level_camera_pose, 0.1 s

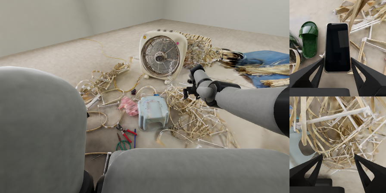R 345 559 526, 0 100 8, 100 0 3, 89. L -455 609 390, -41 79 47, 75 0 66, 74. Base. Camera 745, 0 72 70, 100 0 0
R586640382500600508600500503089 L386652348459579547575500566074 B500500500

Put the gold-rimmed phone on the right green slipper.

L386652348460579547576499565034
